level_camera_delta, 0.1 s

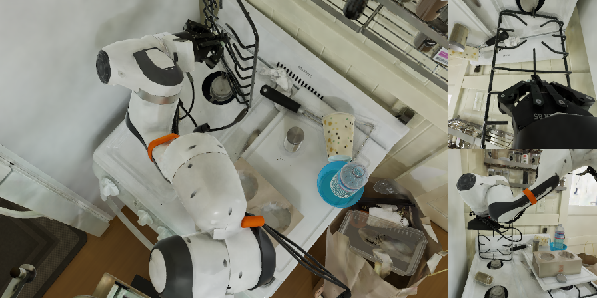R -2 1245 579, 70 57 44, -54 1 84, 8. Camera 1512, 0 97 24, 100 0 0

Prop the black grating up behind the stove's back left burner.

R520513523497500515492
